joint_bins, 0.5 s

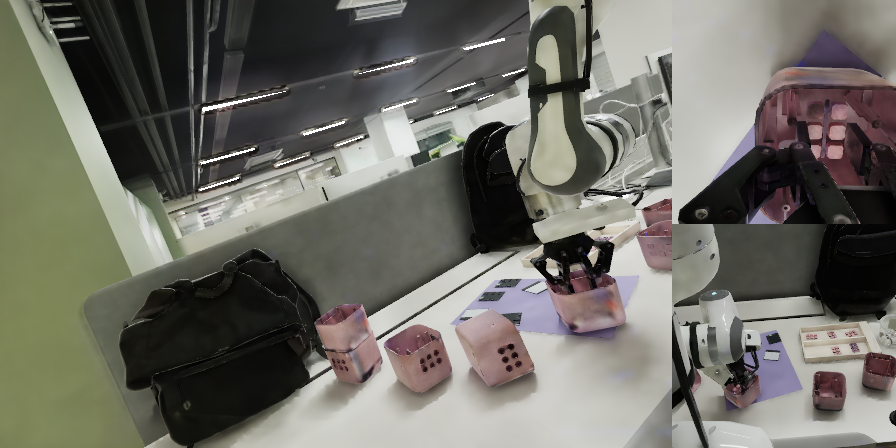R joints 0 13 5 -157 -5 170 45, 383 37 60, -1 0 -100, 59 81 -1, 28. Camera -83 600 399, 95 -30 -7, -31 -88 -36

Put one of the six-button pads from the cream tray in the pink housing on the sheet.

128 129 127 128 128 129 128 0
